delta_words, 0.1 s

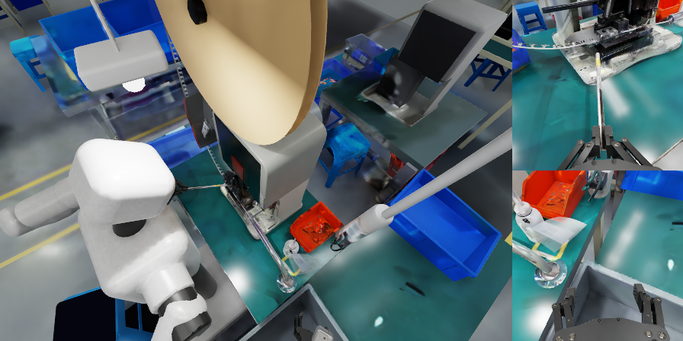R 178 896 9, 41 59 70, 86 -1 -50, 72. L -316 969 526, 91 40 11, 12 0 -99, 6. Camera 1049, 0 84 54, 100 0 0

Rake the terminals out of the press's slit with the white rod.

L right 16 up 1 away 1 tipaway 0 close 6
